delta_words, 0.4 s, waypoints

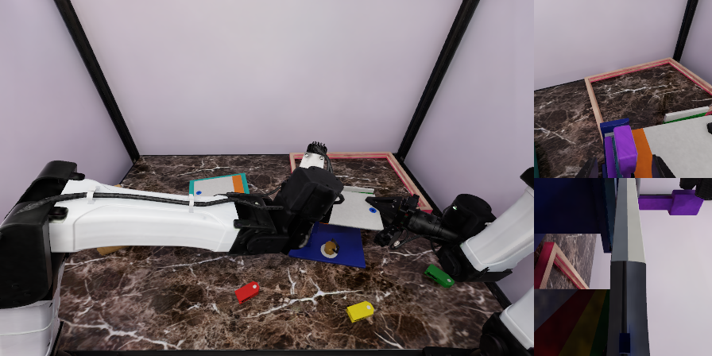R 261 429 406, -81 0 59, 0 -100 0, 5. L 101 347 382, 35 29 89, 93 -1 -36, 40. Camera 581, -1 65 76, 100 1 0

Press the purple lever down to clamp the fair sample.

R left 4 down 2 away 2 tipaway 0 close 5 L right 1 tipaway 0
